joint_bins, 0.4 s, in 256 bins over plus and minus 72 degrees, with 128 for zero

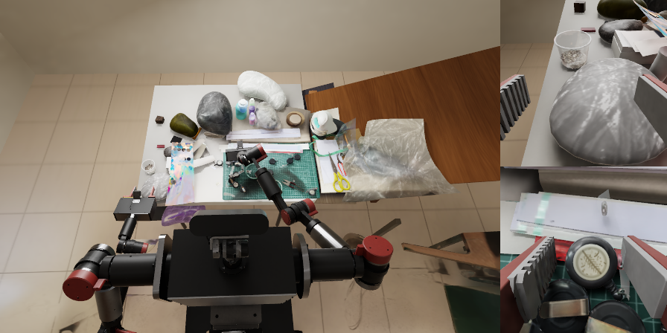R joints 150 -118 -93 -28 -27 54 26, 617 -19 18, 64 6 -77, 9 -100 0, 42. L joints -49 -88 106 -140 27 34 -19, 388 397 82, 92 -2 -40, -2 -100 0, 70. Camera -135 -26 1236, 48 -3 -88, -3 -100 2

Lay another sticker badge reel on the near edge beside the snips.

128 128 128 128 128 128 127 87 128 128 128 128 128 128 128 255
